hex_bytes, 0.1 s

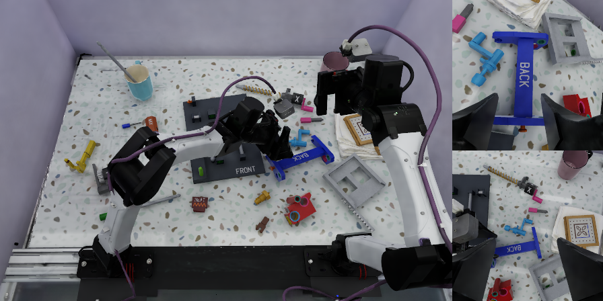R 265 657 513, -16 55 82, 98 -1 19, 86. L 173 855 482, 87 46 19, 38 -37 -85, 59. Camera 949, 0 88 48, 100 0 0

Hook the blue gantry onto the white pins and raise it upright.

8008008008008008000007D27EA8328097FA7F3532
